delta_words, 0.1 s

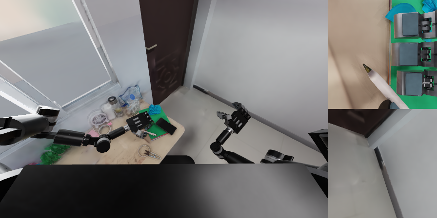R 468 723 491, -19 75 64, -98 -6 -21, 114, tips -112 -40 144, -162 -174 130, -136 -195 131, -109 -214 123. L -134 784 365, -5 100 1, 33 0 95, 11, tips -111 73 125, -91 90 118, -65 104 118, -44 124 112. Base. Camera 819, -1 81 59, 100 1 0

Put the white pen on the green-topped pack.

R right 0t500500500i500500500m500500500r500500500 L right 23 away 10 ccw 7 close 1t501499501i500500500m501499499r500500500 B500500500
